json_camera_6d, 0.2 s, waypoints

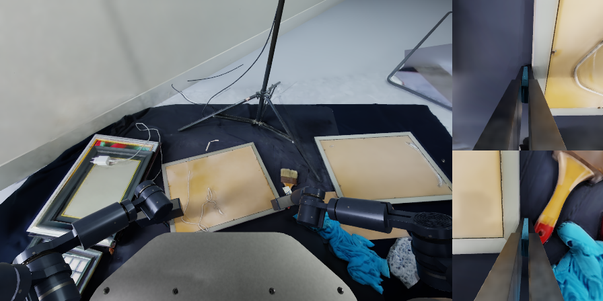R 257 228 958, -6 31 95, 96 -26 14, 0. L -244 306 895, 0 61 79, 96 -23 18, 0. Base. Camera 921, 1 -59 -81
{"right": {"position": [0.257, 0.228, 0.958], "rotation": [-0.289, -0.915, 0.280, 0.956, -0.258, 0.140], "gripper": 0.000}, "left": {"position": [-0.244, 0.306, 0.895], "rotation": [-0.293, -0.756, 0.586, 0.956, -0.233, 0.178], "gripper": 0.000}, "base": [0.000, 0.000, 0.000]}

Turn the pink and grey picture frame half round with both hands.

{"right": {"position": [0.254, 0.224, 0.959], "rotation": [-0.315, -0.914, 0.257, 0.946, -0.281, 0.160], "gripper": 0.000}, "left": {"position": [-0.240, 0.312, 0.891], "rotation": [-0.314, -0.736, 0.600, 0.949, -0.249, 0.192], "gripper": 0.000}, "base": [0.000, 0.000, 0.000]}
